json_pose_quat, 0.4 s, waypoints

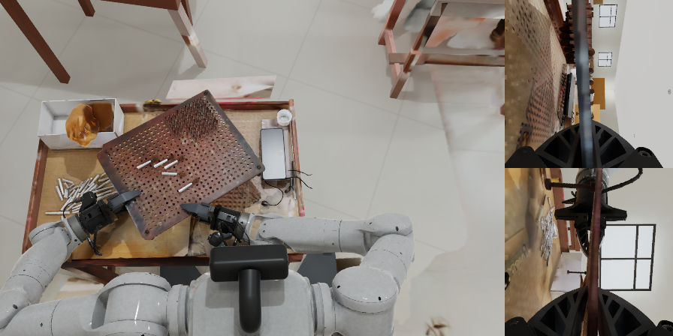R 302 176 130, 32 95 2, 0 -3 100, 7. L 337 312 133, 55 -84 -4, 1 -4 100, 8. Camera -49 -5 1299, 36 0 -93, -2 -100 0
{"right": {"position": [0.302, 0.176, 0.130], "rotation": [0.113, 0.118, 0.689, 0.706], "gripper": 0.007}, "left": {"position": [0.337, 0.312, 0.133], "rotation": [0.663, 0.692, 0.202, 0.200], "gripper": 0.008}}

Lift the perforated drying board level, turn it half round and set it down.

{"right": {"position": [0.289, 0.204, 0.131], "rotation": [0.146, 0.159, 0.680, 0.701], "gripper": 0.000}, "left": {"position": [0.366, 0.326, 0.139], "rotation": [0.669, 0.685, 0.200, 0.209], "gripper": 0.000}}
